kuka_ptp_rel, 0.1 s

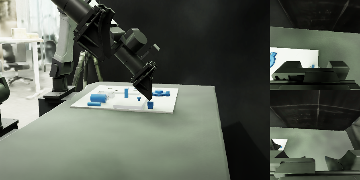R joints 1 71 70 -40 0 -1, 337 -243 236, 75 2 -66, 3 -100 1, 73. L joints -28 106 66 -9 -20 -24, 411 78 55, 70 3 -72, 5 -100 2, 30. Camera 558 -1025 333, -17 96 -22, 98 18 0

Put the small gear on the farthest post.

L: PTP_REL {A1 -0.09, A2 0.24, A3 -0.13, A4 0.27, A5 -0.02, A6 -0.07}
L: GRIP(27.9)
